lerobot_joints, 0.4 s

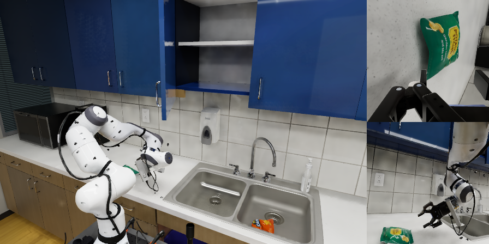R joints -100 -46 108 -138 115 93 -52, 504 255 86, 20 83 -52, 10 51 86, 66. Camera -575 -641 837, 85 44 -29, 46 -89 0
{"j1.pos": -100.2, "j2.pos": -45.6, "j3.pos": 108.0, "j4.pos": -137.9, "j5.pos": 115.2, "j6.pos": 92.8, "j7.pos": -52.1, "grip.pos": 75}

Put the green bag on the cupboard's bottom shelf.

{"j1.pos": -100.4, "j2.pos": -46.2, "j3.pos": 109.3, "j4.pos": -135.7, "j5.pos": 114.6, "j6.pos": 91.0, "j7.pos": -50.9, "grip.pos": 74}
